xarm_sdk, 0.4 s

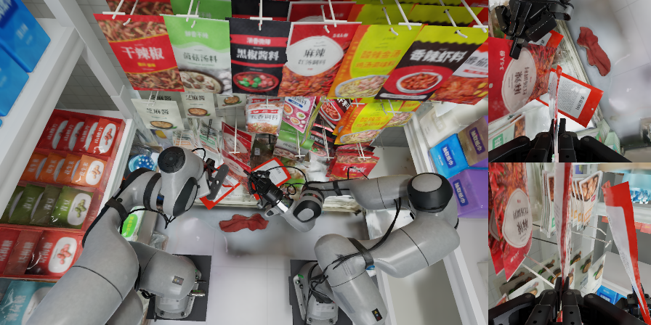R 398 20 334, 55 77 31, -81 58 -1, 4. L 327 161 411, 27 -13 -95, -87 40 -30, 6. Camera -37 23 1277, 45 1 -89, 4 -100 1
right.set_servo_cartesian([398.2, 20.3, 334.4, -2.0, 71.8, 52.5])
right.set_gripper_position(41)
left.set_servo_cartesian([326.9, 160.7, 411.0, -162.7, -0.3, -114.7])
left.set_gripper_position(56)

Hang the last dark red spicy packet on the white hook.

right.set_servo_cartesian([412.4, 23.6, 347.6, 0.3, 68.6, 53.1])
right.set_gripper_position(1)
left.set_servo_cartesian([326.7, 160.6, 411.1, -162.7, -0.2, -114.8])
left.set_gripper_position(0)
